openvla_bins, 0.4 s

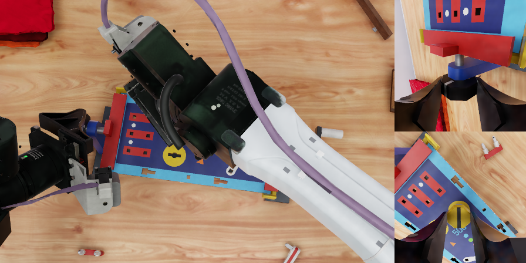R -34 -27 632, -31 -16 94, 77 -62 15, 32. L -180 -4 670, 57 -39 72, -8 85 52, 44. Camera 755, 0 -24 -97

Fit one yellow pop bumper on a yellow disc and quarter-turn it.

129 127 128 129 142 180 0 128 128 128 128 128 128 0
